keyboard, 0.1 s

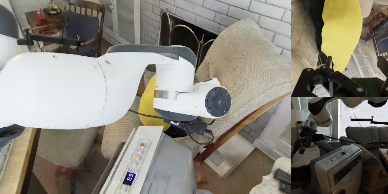R 126 540 583, -11 65 76, -93 -33 15, 84. Camera 898, 0 68 73, 100 0 0

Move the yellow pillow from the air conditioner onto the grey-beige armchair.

esc
